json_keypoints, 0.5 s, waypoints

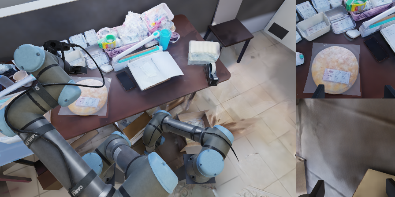R 497 -69 -662, 48 -22 -85, -58 65 -50, 87. L 375 339 444, 51 1 -86, 0 -100 -1, 87. Camera -105 16 1074, 47 -1 -88, -3 -100 0
{"right": {"points": [438.7, -42.7, -560.4, 527.8, -103.6, -635.5, 465.5, -34.1, -688.8]}, "left": {"points": [314.4, 338.0, 547.0, 375.3, 285.7, 442.9, 375.3, 393.0, 444.3]}}

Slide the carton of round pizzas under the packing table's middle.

{"right": {"points": [462.3, -35.8, -557.5, 555.4, -93.4, -630.3, 490.8, -27.6, -685.6]}, "left": {"points": [314.4, 338.2, 547.0, 375.3, 285.8, 442.9, 375.2, 393.2, 444.2]}}
